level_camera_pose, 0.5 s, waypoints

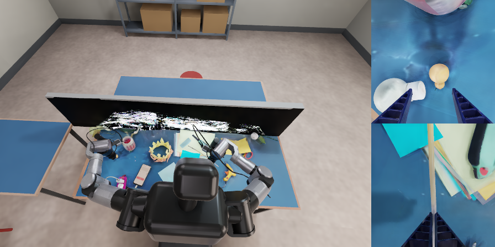R 210 1206 466, -14 98 13, 62 -1 78, 5. L -546 1206 511, -6 97 24, 70 21 -68, 55. Camera 1275, 1 83 55, 100 -1 0
R553801367486598513562499578005 L364801378494597524570521432055

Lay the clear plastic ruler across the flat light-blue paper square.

R507802354482598501503500600000 L364801378494597524570521432054
